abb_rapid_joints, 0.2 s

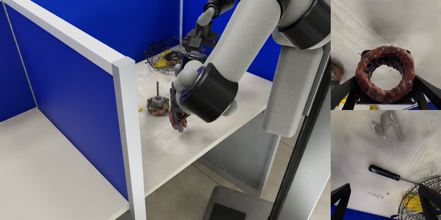R joints -55 72 -75 -141 -7 57 -58, 307 -170 172, 0 0 -100, 100 4 0, 89. L joints -37 59 -77 -135 -62 7 -76, 290 90 93, 14 7 -99, -43 90 0, 70. Camera 0 807 715, 33 -71 -62, -91 -42 0
T_ROB_R: MoveAbsJ [-54.9,72.0,-75.4,-140.7,-6.8,57.4,-57.8], vmax, fine, tool0;
T_ROB_R: g_MoveTo 88.8;
T_ROB_L: MoveAbsJ [-37.5,59.3,-76.8,-134.6,-62.5,7.3,-76.1], vmax, fine, tool0;
T_ROB_L: g_MoveTo 70.1;

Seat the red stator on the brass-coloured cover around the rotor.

T_ROB_R: MoveAbsJ [-54.7,71.9,-75.7,-140.9,-6.9,57.8,-57.5], vmax, fine, tool0;
T_ROB_L: MoveAbsJ [-37.3,57.9,-72.0,-134.8,-53.2,11.9,-78.9], vmax, fine, tool0;
T_ROB_L: g_MoveTo 28.9;
